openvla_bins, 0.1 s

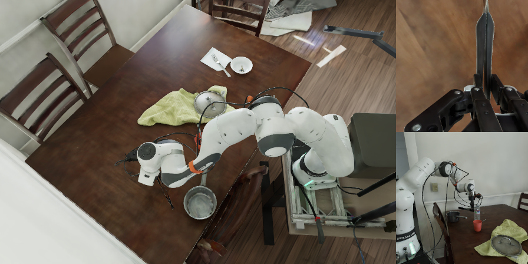R -195 213 1318, -3 41 91, 88 -42 22, 18. Camera 1363, 0 -46 -89

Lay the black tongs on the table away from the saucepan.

128 132 137 128 128 129 0
